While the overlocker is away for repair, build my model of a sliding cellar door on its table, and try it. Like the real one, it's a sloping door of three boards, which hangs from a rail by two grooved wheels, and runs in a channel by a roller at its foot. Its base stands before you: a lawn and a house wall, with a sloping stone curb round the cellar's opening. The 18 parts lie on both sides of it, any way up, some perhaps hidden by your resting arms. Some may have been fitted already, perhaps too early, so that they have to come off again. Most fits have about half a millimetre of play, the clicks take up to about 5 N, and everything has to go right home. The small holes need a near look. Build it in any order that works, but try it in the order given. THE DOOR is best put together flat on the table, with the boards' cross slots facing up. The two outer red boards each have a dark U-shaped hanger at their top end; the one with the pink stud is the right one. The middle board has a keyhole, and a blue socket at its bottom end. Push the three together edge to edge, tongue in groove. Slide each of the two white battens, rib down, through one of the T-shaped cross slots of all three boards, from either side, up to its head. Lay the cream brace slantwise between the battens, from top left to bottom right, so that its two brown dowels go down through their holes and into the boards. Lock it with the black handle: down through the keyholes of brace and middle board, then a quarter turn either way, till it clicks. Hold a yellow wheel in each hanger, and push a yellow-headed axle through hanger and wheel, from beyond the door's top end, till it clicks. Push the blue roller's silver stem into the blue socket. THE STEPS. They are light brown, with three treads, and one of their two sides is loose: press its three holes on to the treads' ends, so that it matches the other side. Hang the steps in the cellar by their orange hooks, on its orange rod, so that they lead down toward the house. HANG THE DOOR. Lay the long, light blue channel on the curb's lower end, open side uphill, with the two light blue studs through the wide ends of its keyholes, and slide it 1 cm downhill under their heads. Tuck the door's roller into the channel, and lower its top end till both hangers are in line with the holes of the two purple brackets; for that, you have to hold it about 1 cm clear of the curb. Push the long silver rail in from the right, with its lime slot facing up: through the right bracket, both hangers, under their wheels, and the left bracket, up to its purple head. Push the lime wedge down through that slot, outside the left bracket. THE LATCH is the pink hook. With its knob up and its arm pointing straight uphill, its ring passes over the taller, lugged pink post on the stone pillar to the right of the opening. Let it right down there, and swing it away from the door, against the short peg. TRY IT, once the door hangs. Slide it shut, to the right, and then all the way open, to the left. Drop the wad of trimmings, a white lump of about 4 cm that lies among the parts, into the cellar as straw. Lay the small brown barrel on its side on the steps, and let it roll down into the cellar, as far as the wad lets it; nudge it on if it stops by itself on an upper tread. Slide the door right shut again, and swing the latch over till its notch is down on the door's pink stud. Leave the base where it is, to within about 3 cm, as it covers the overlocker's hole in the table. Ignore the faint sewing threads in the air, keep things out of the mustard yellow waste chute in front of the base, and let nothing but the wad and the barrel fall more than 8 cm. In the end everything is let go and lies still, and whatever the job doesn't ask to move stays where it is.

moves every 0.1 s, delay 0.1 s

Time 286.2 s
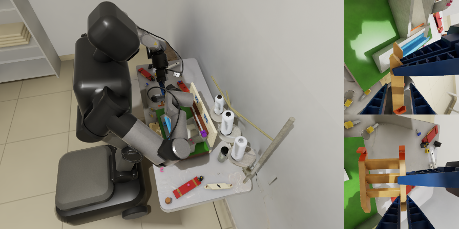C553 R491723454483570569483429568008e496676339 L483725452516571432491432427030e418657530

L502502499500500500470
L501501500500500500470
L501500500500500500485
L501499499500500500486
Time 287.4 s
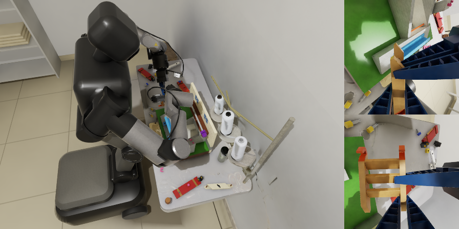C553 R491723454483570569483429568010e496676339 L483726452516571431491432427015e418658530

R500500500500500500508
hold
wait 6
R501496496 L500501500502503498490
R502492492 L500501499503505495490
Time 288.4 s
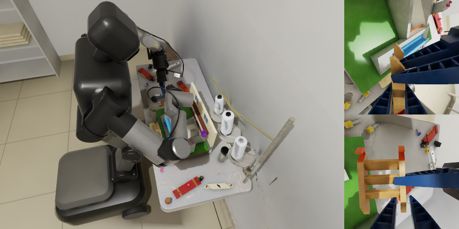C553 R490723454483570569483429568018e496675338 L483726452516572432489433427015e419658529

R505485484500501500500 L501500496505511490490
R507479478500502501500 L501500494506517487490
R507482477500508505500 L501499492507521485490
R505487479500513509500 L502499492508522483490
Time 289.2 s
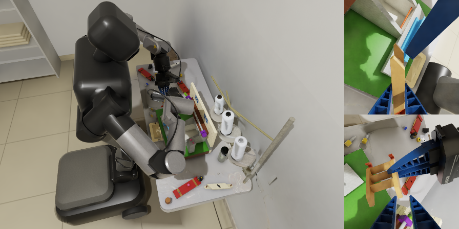C553 R493714440489565575528429565018e489673323 L485726448512580441425468442015e427660528

R499504487503522521500 L502499492507524484490e512509494
R500504486503522521500 L501500492507524485490e512509494
R500504486503521521500 L502499492507525486490
R499504487503520521500 L502499492507526486490
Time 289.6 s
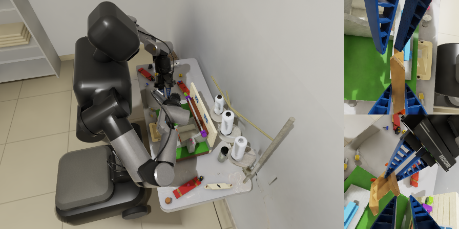C553 R493715436494558581568443546018e479678316 L486726445510584446404494472015e432663526

R500504487504521522500 L502500492507526486490
R500504487504520522500e467511488 L501500492507526487490
R499505486504519523500 L502500492506526487490
R499503487506520524500 L502500492506526488490
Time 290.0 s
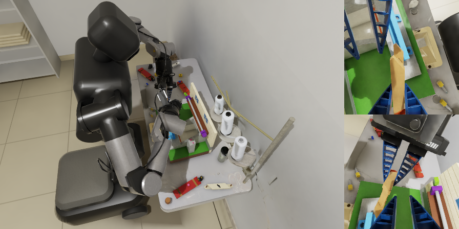C553 R493716431500553585593469519018e467681310 L487726442508587451402515512015e439663523

R499503487506519524500 L501500492506526488490
R499504487506518524500 L502499492506527488490
R500504487507518524500 L501500492506527489490
R499504487507517524500 L502500492506527489490
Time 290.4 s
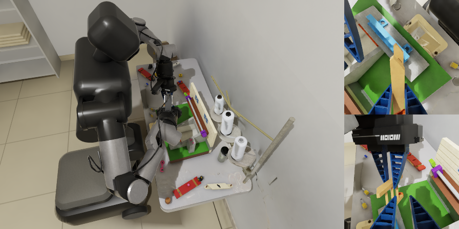C553 R492716426506545589600504491018e456682306 L488726439505590457419529551015e446662520

R500505486507516525500 L502501493506527490490
R500505486508516525500 L502500493506527491490e520487492
R501506486508516525500e470501498 L503500494506528491490e520484493
R500506486508515525500e470502500 L503500494505528491490
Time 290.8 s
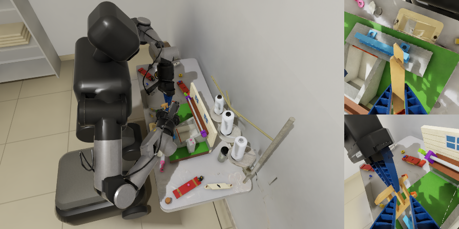C553 R492717421512537592587542472018e445682304 L489726437502593464453533582015e453660517

R500506486509515526500 L502500493505528492490
R500506486509515526500 L501501493505528492490
R500506486510513526500 L502500493504528493490e517486490
R500505486510512526500 L502501494505528494490e518483489
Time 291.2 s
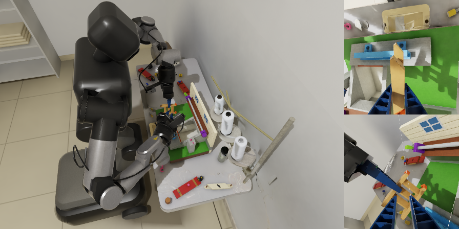C553 R492718417518529594557575466018e435682305 L490726434499595470496530595015e460657513

R501506486510512526500 L503500494505528493490
R499505487511512526500 L501500493504529494490
R500506488511511526500 L501500494504529495490
R500506489511509525500 L502500494504528495490e515484486
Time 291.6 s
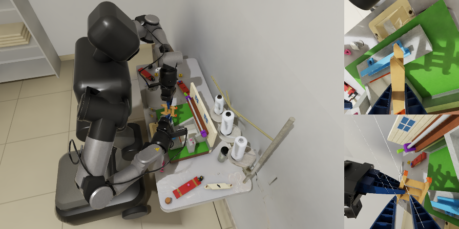C553 R492719412524521595518595474018e428683306 L491726431497597477541522589015e466652508

R502506497509507519500 L502501494503526496490e514482487
R503506505506505514500 L503500495503524497490
R503504509504503507500 L501500497503516498490
R504503510 L500500498502510499490
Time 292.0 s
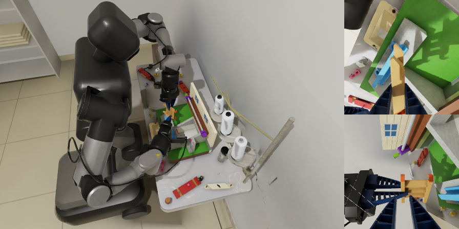C553 R493720413527517595495599484018e426684309 L492725429495598482569516571015e471647504

R502502506 L500501499501505500490e504491496
R500501502 Le502491498
hold
hold
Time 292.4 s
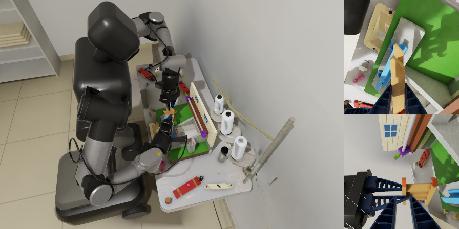C553 R493721414527516595495599484018e427686310 L492726429495598483572516567015e472645502

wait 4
R501501503
R502502507499500501500
R502501508
R500500508
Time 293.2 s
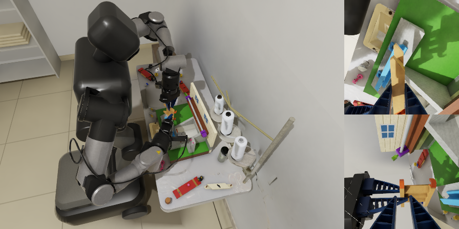C553 R494722416528518594494598483018e428686310 L492726429494598483572516568015e472645502

R500499505
R501499505
R502500505
R501500505
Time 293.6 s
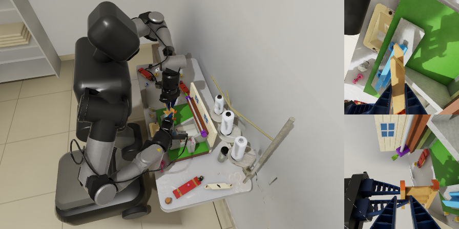C553 R494722418527518595494598483018e430687310 L492726429494598483572516568015e472645502

R501501505
R501501505
R501500504
R501500503
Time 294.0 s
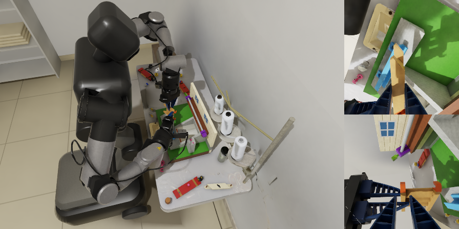C553 R495722420527518595494598483018e431688311 L492726429494598483572516568015e472645502

R501500503
R501500504
R501500504
R501501503
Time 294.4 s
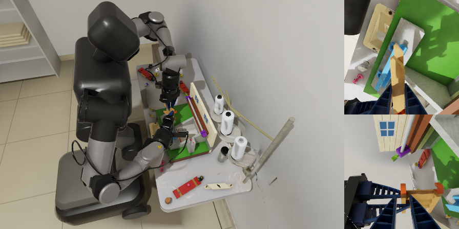C553 R495722422527518595494598483018e432689311 L492726429494598483572516568015e472645502

R502501503
R502500504
R501500504
R501500504
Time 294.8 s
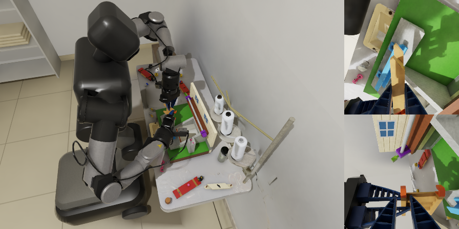C553 R496723423527518595494598483018e433689312 L492726429494598483572516568015e472645502

R501500502
R500500501500500500481
R500500500500500500481
R500499500500500500493
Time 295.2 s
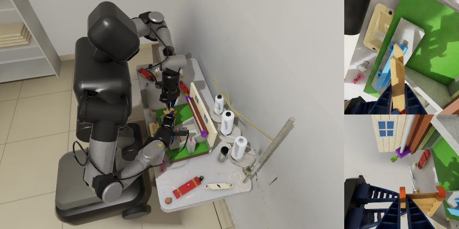C553 R496723423527518594494598483008e433690312 L492726429494598483572516568015e472645502

R500499500500500500493
R500499500500500500493
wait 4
L500500500500500500514
L500500500500500500512
L500500500500500500509
